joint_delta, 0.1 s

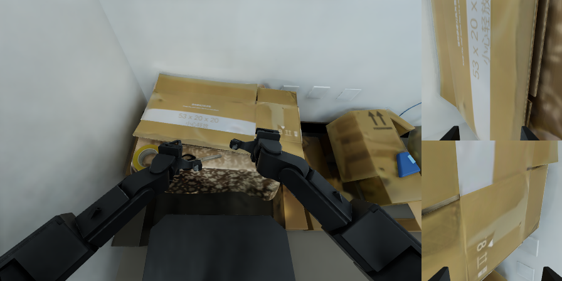R joints -7 21 38 -104 36 29 60, 513 -143 141, 77 -14 -62, 61 -10 78, 58. L joints 1 -29 -40 101 -50 -20 -33, 493 151 111, 84 -14 -53, -52 8 -85, 39. Torso joints 160. Base. Camera 214 26 653, 49 1 -87, 1 -100 -1

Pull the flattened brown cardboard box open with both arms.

R500468520532520483496496 L502522489454487522516500 B500500500
